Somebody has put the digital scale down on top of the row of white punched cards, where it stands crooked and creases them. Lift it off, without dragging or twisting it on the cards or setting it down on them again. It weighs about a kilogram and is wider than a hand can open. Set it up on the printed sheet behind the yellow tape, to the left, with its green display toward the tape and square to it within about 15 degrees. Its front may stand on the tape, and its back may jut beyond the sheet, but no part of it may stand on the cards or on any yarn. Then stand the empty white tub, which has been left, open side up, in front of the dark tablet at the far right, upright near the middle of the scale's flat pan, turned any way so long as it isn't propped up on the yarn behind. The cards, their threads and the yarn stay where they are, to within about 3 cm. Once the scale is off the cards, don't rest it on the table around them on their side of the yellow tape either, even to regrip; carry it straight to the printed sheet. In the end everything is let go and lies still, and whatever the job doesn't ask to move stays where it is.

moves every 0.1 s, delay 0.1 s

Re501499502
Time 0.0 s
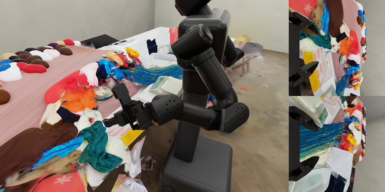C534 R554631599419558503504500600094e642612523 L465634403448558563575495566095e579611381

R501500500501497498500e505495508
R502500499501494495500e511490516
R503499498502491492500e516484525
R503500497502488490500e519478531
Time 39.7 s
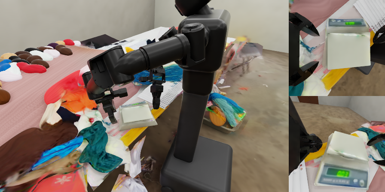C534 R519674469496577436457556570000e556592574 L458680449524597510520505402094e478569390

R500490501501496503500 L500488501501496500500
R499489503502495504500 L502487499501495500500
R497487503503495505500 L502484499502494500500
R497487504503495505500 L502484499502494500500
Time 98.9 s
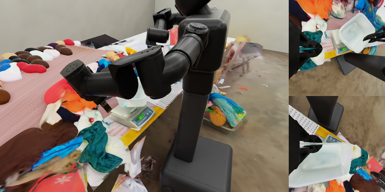C534 R506648480481592465402485512003e538562571 L458637417529591530564504424000e506558355

R490505490499497499497
R491505491499497498497
R492505491499497498497
R493506494
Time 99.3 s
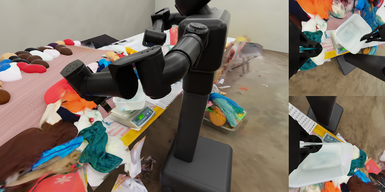C534 R502650476485592463401487508003e535562568 L458637417529591530564504424000e506558355

R495507494499499499497
R497507494
R498508495500498499497
R498507495
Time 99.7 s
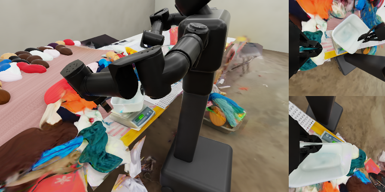C534 R499652474486591462401487507003e534563566 L458637417529591530564504424000e506558355

R498506496
R498505496499499499497
R500505495
R499505497
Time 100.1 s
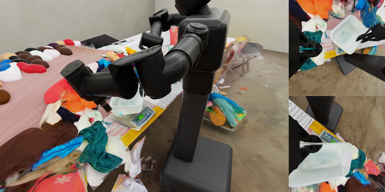C534 R497653472487591461401488505003e533563564 L458637417529591530564504424000e506558355

R500505496
R500504497500499499497e500509498
R500504497e501509498
R500502497
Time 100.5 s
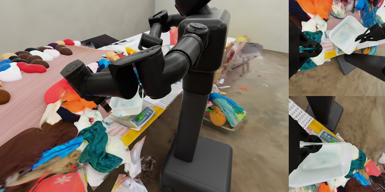C534 R496655471488591461401488504003e532565563 L458637417529591530564504424000e506558355

R501503498
R502504498
R502505499
R502505499
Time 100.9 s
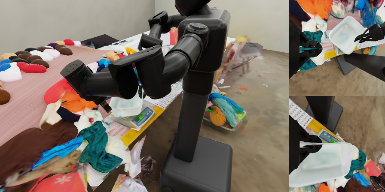C534 R496656471488591461401489505003e533566563 L458637417529591530564504424000e506558355

R502505499
R501506499
R501506499e502509500
R502504499e503509500
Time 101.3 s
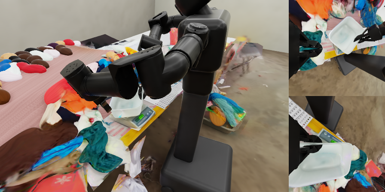C534 R496658471488591461401488504003e533567563 L458637417529591530564504424000e506558355

R503502499
R502501499
R502501499
R502501499
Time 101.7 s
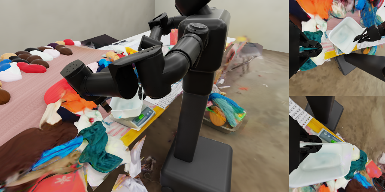C534 R496658471488591461401489504003e533569563 L458637417529591530564504424000e506558355

R503501499
R502500499
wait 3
R501500500500500499540 L500500500500500500540
R501500500500500499540 L500500500500500500540
R499500500500500500538 L500500500500500500540
R499500500500500500520 L500500500500500500540
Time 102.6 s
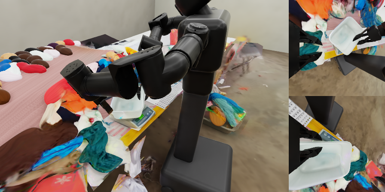C534 R497658471489591461401490504032e533569563 L458637417529591530564504424032e506558355

R499500500500500500509 L500500500500500500540
L501500500500500500540
L500500500500500500533
L500500499500500500520
